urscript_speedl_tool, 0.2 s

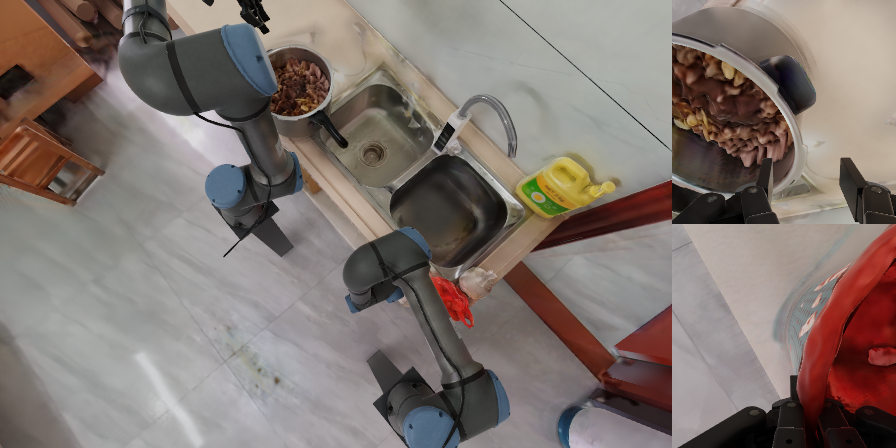R 236 1619 166, 23 97 6, 94 -24 26, 5. L -210 863 804, 43 89 -15, -6 19 98, 47. Camera 1819, 0 97 22, 100 0 0

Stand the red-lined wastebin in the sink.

speedl(in_tool([-0.050, -0.119, -0.215, 0.00, -0.01, 0.00]), a=5) # right
rq_move(255) # right
speedl(in_tool([0.000, 0.000, 0.000, 0.00, 0.00, 0.00]), a=5) # left
rq_move(115) # left
